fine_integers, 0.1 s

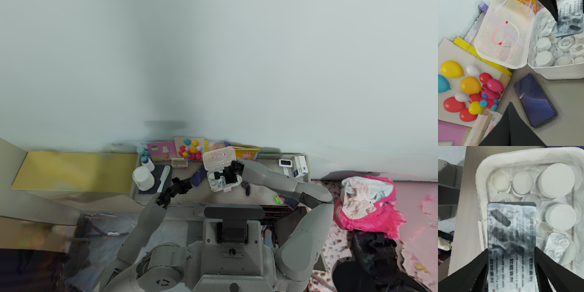R 463 -2 128, -8 27 -96, 97 23 -1, 47. L 436 226 208, 70 -55 -47, -71 -44 -55, 0. Camera 38 44 1426, 46 1 -89, 3 -100 1
46329,-206,12834,-18085,-22692,-2411,4743,43574,22605,20773,-21083,16625,-16223,0

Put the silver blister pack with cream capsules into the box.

47105,2833,12953,-18230,-22664,-2559,4270,43603,22615,20775,-21093,16617,-16220,0
